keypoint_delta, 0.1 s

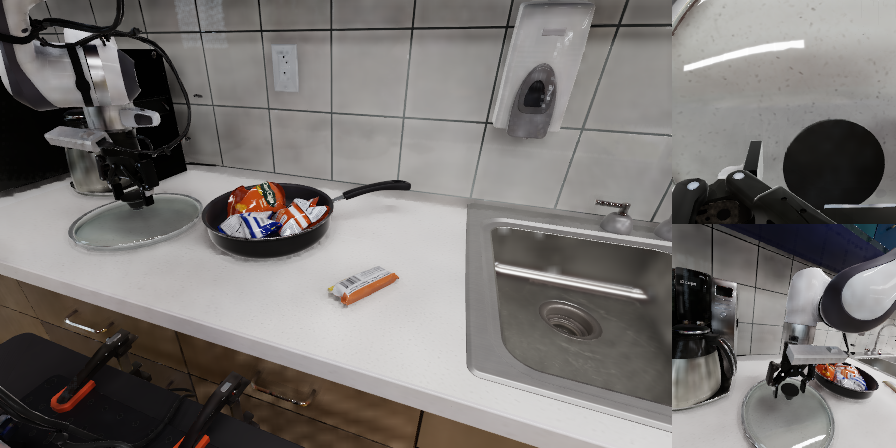R -461 312 687, -2 100 -4, -93 0 37, 88. Camera 361, 0 47 88, 100 0 0

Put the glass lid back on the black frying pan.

R500501501499499508508500507
